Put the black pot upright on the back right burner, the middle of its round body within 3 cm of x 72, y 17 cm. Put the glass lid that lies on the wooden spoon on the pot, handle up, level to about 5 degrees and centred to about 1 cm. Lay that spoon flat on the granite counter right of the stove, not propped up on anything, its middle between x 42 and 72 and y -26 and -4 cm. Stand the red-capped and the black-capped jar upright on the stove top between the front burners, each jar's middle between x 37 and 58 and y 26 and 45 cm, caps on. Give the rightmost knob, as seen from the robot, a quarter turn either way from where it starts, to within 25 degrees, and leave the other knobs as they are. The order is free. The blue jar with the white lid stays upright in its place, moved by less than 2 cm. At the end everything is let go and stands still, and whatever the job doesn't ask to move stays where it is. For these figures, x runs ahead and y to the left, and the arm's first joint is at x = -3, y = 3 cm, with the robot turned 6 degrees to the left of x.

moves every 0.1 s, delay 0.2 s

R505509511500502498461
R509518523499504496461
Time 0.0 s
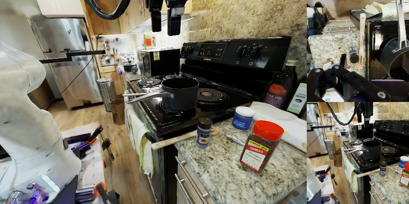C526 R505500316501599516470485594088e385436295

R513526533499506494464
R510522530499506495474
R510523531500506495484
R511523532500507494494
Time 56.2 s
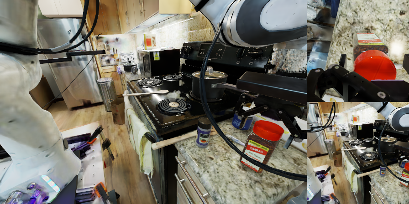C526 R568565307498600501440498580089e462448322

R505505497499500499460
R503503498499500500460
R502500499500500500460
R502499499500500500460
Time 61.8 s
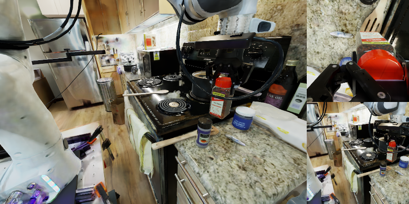C526 R558545347502600500439501579058e446439325

R477491539
R479492532
R479492533500501503490
R479492534499501503490
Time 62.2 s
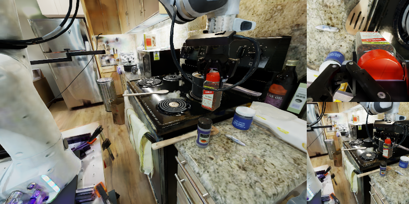C526 R554543359502600500439501579058e443438326

R478491538499502503490
R482492532
R482491534
R483491535
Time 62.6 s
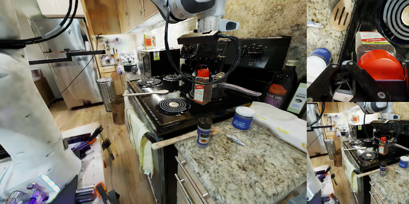C526 R549542370502600501439501579058e442438328

R482491539
R485492532
R485493533
R485494535
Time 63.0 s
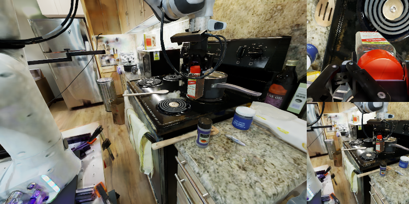C526 R545540381502600501439500579058e440438330

R484494539
R487496533
R487498535
R488500536498501502490
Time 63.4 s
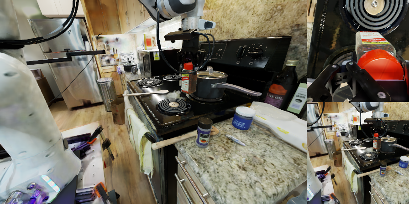C526 R540538392502600502439500579058e439438331

R487500541498501502490
R489501534497501502490
R488502536497501502490
R488503538497501502490
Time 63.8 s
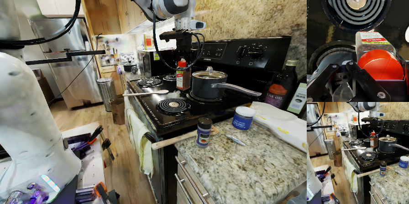C526 R535537403502600502439499579058e439439334

R486504542497501502490
R489504535497501502490
R488506536497501502490
R488508537497501502490
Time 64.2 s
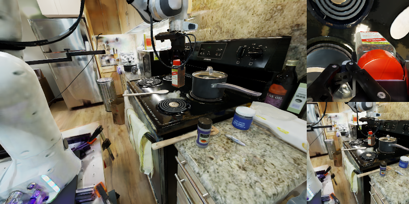C526 R530537414502600502439500579058e439440338

R486509540497501502490
R488508534497501502490
R487510535497501502490
R486511537497502502490
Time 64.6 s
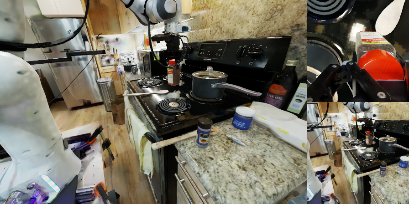C526 R525538425502600502438500579058e439442343

R484512541497502502490
R487511534497501502490
R487512535497501502490
R487513536497501502490
